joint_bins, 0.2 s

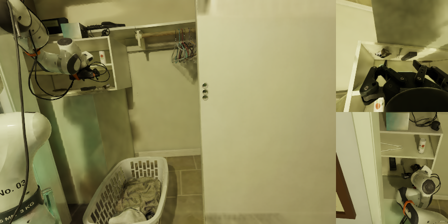R joints 68 -2 -17 -118 13 172 -15, 561 -461 902, 69 -48 -55, 57 82 1, 88. Camera -593 -81 867, 70 -68 -23, -71 -70 -9

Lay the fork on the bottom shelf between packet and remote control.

128 128 128 128 128 128 128 255
